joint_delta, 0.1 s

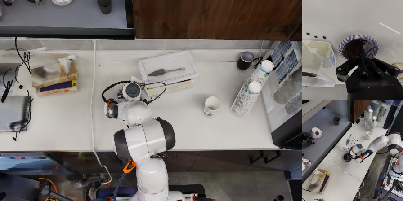R joints 8 24 4 -126 13 176 -20, 648 145 50, 42 14 -90, -32 95 0, 7. Camera -71 17 1384, 45 -1 -89, -2 -100 0

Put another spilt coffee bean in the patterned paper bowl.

R498490502492501498499514
